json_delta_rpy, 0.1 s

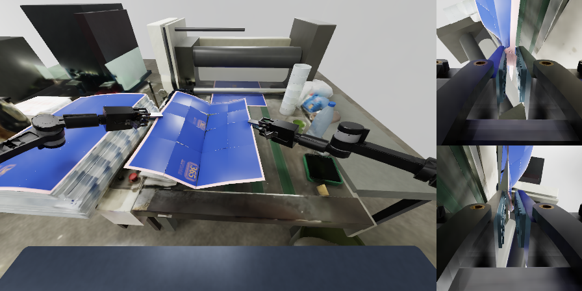R 687 -157 226, 70 69 -18, 2 24 97, 9. L 696 282 260, 64 -67 -37, 3 50 -86, 9. Base. Camera 110 1 647, 71 0 -70, 0 -100 -1

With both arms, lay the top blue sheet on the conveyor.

{"right": {"position": {"x": 2.5, "y": -5.1, "z": -2.8}, "rotation": {"roll": -0.2, "pitch": -0.2, "yaw": -0.1}, "grip": 0.00}, "left": {"position": {"x": 2.4, "y": -4.5, "z": -2.7}, "grip": 0.00}}
